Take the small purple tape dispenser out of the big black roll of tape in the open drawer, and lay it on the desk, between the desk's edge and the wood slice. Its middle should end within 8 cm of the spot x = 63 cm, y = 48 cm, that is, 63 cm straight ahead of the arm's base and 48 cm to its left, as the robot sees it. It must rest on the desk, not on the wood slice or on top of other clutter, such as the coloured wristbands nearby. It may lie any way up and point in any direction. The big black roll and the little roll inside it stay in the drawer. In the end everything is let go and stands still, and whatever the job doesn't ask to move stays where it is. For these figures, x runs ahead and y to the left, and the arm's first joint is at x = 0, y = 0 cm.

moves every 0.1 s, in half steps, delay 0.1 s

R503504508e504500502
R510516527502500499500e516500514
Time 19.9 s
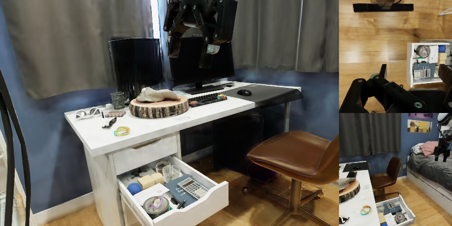C516 R507511350475596506446480582088e416414302

R523536557505500497500e533498529
R535562594507502496500e555500548
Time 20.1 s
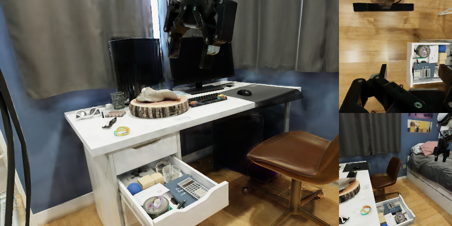C516 R507512352475597507445480581088e417414302

R541590629508504495500e578504569
R541618659509506496500e597510587
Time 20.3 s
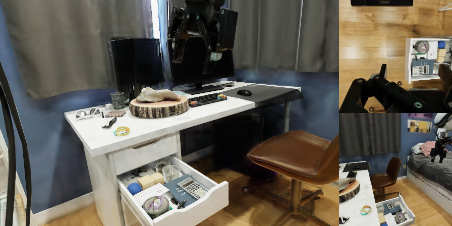C516 R509515358477597509445480581088e420414305

R538642680511510495500e612522606
R531664692512512497500e622534619
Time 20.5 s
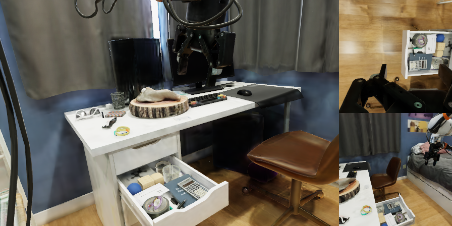C516 R512524370480597512445478580088e426415311

R520684697512516497500e627552630
R508700693513520499500e630570638
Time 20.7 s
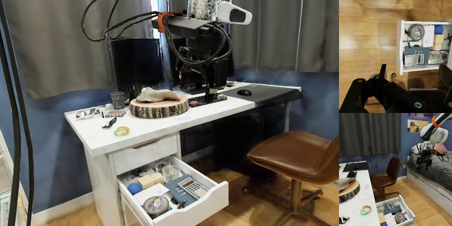C516 R513536384482597516446477581088e433417319

R491716685512524500500e624588644
R493656629507520500500e590572606
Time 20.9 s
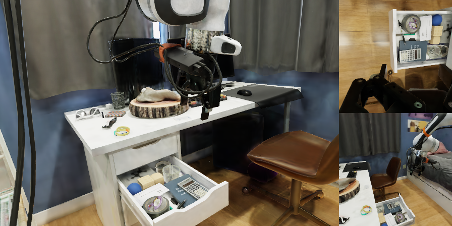C516 R512551398484597520449474582088e442421328

R480664616506522501500e583584606
R467670607506528501500e575596604
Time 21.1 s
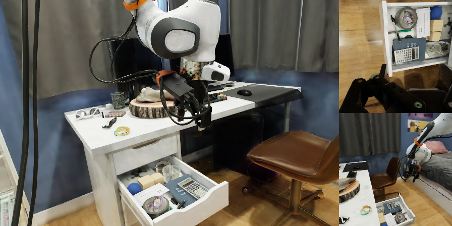C516 R508568410485596522454473584088e450428339

R445692602506534498500e573614612
R422714586502536499500e569632617
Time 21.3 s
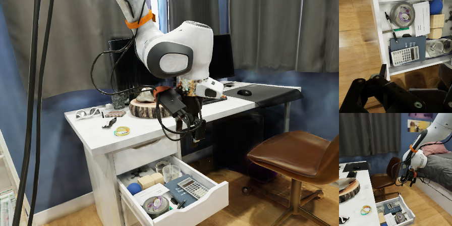C516 R504580417487596525460472587088e454434346

R409718562497536499500e560642614
R407706537494536499500e548644603
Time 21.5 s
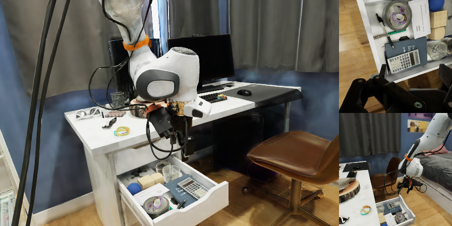C516 R498592420489596525465472589088e458441352

R414682515493536497500e537638586
R423652500493534497500e526624569
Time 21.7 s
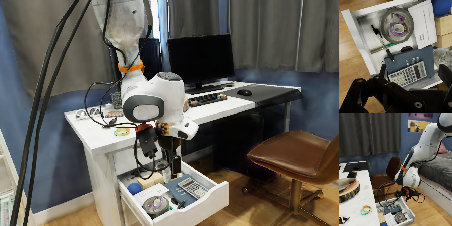C516 R489608422491597524472475593088e461451360

R437622491493530497500e518606553
R454592492495524496500e511584538
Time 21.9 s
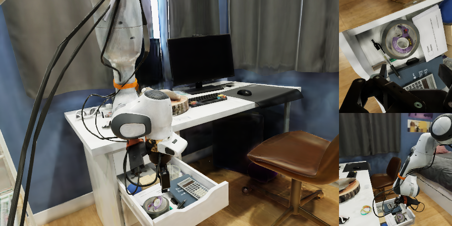C516 R480622420494598521481478596088e462461366

R475558497498516497500e506558524
R494532506501508497500e506534513
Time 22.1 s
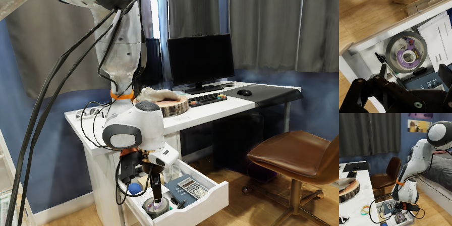C516 R476628418496598520486480597088e463466368

R508512512
R515502512
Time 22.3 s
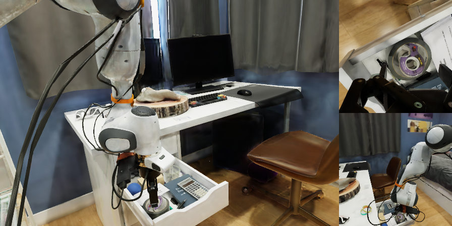C516 R475629418496598519487480597088e463468369

R514498510
R510500508
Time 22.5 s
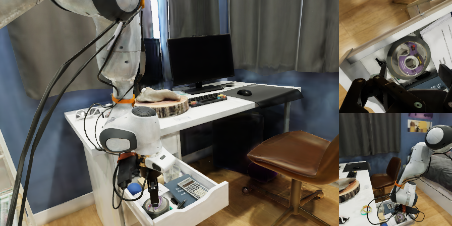C516 R476629419497598520487480597088e463468369

R508500505
R505500504
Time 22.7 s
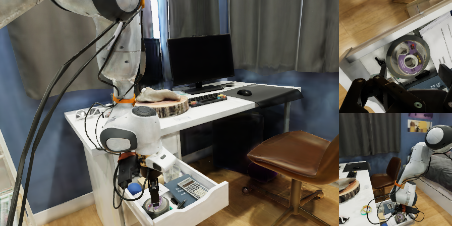C516 R476629419497598520487480597088e463468369

R504502502
hold
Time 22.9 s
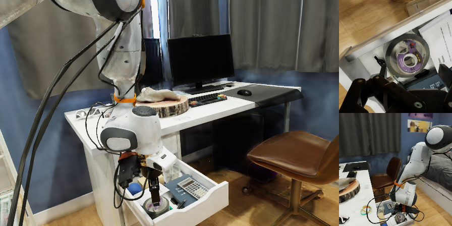C516 R477629420497598520487480597088e463469369

hold
hold
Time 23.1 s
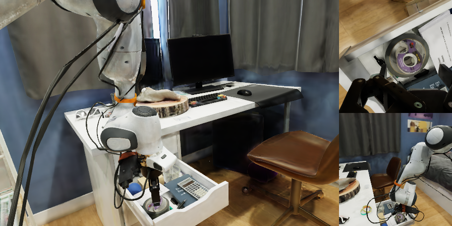C516 R477629420497598521487479597088e464469369

hold
hold
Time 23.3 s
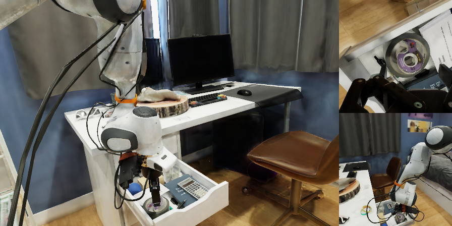C516 R477629419497598521487479597088e464469369

hold
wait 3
R500508504500498500473e490506511
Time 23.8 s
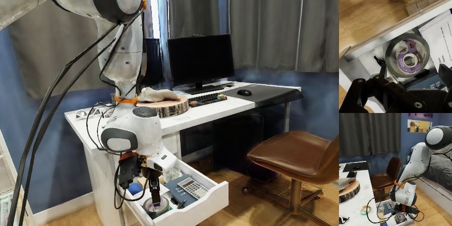C516 R477629420497598521487479597088e464469369

R502520511500496500473e492516513
R503530515500496500475
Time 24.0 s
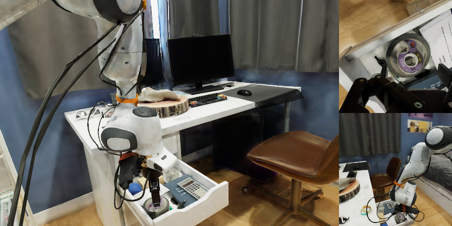C516 R477629419497598521487479597080e464470369

R499538517500498500486
R497538514
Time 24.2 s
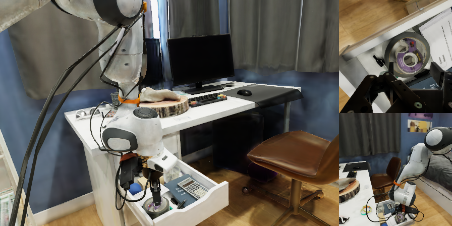C516 R477631420497598521486479597063e464471370

R497534514
R500526514
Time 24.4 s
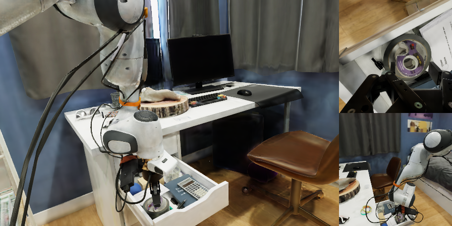C516 R477633421497598521487479597061e464473371

R501522513
R505520511
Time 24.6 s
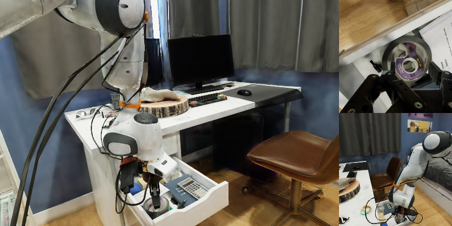C516 R476635422497598521487479597061e464475371

R504520509
R503522505
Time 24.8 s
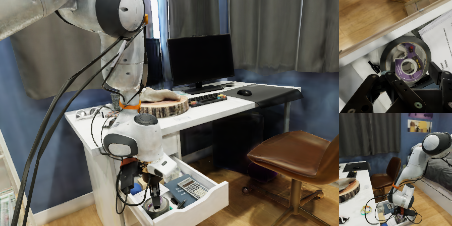C516 R476636423497598521487479597061e464477372

R504524502
R504522500
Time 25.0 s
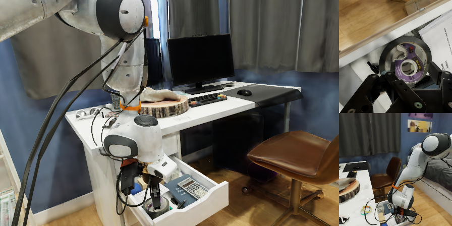C516 R476637423497598521487479597061e464478372

R504518500
R506514498499496498460
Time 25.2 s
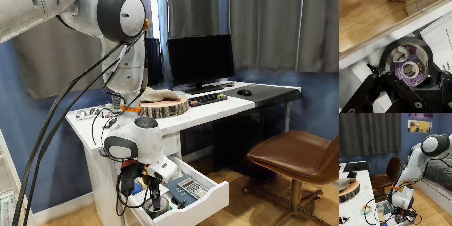C516 R476638423497598521487479597061e464478372

R507508500499496498460
R507506500499496498460
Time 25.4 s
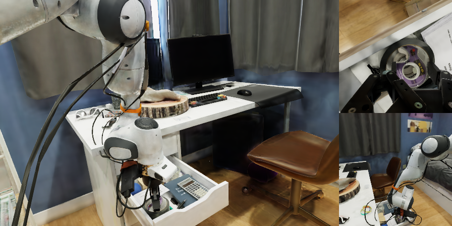C516 R476639423496598521487479597054e464479372

R507504500499496498460
R507504500499496498460
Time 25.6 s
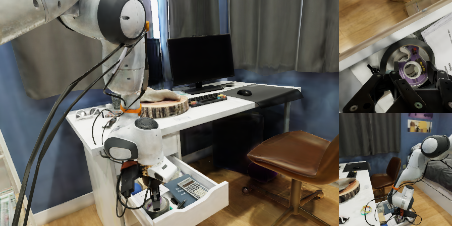C516 R476639423497598521487479597050e464479372

R504504500499496498460
R503504501
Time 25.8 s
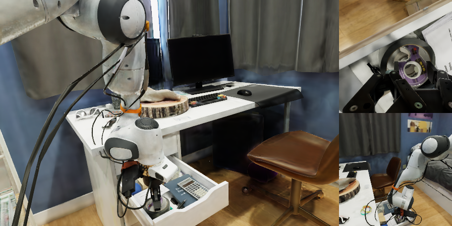C516 R477639423497598521485479597050e464479373

R500504500
R497504499
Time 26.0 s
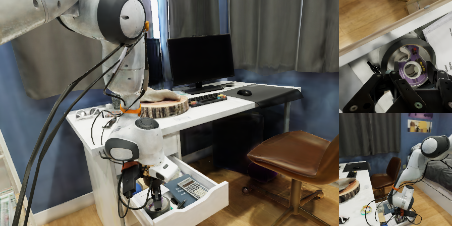C516 R477639423497598521484479597050e464479373

R497504499
R497504499
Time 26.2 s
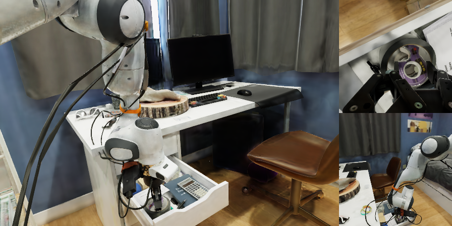C516 R477639423498598521484479597050e463479373

R497504499
R497504499
R497504499
R497504499
R497502499
R497504499
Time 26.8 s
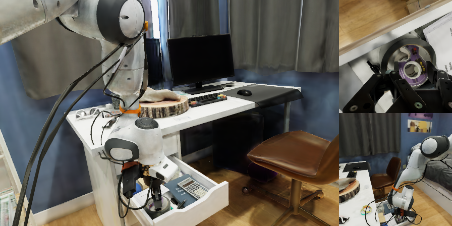C516 R477639423498598520484479597050e463479373

R497502499
R497502499
R497502499
R497502499
R497502499
R497502499
R497494499
R496486498
R496464498
R495444496
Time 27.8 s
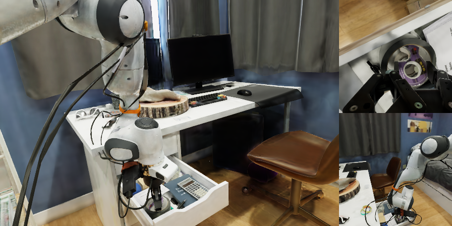C516 R477639423498598520484480597050e463479373

R494406494
R488372493
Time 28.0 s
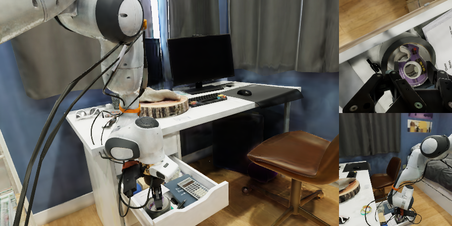C516 R478638423498598520484480597050e462478373

R483336499499508510490
R478360495498510511490
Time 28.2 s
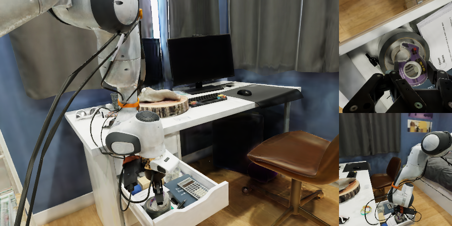C516 R479632424498598521484479597050e459472374

R473348499497514514490
R468344509494522520490
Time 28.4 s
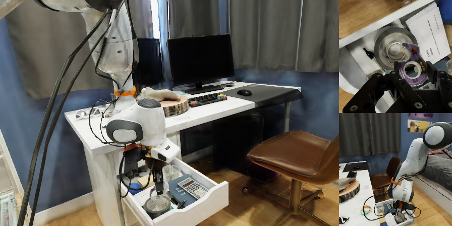C516 R480622427497598521486479597050e453463374

R468338521492528529490
R468334540491534534490
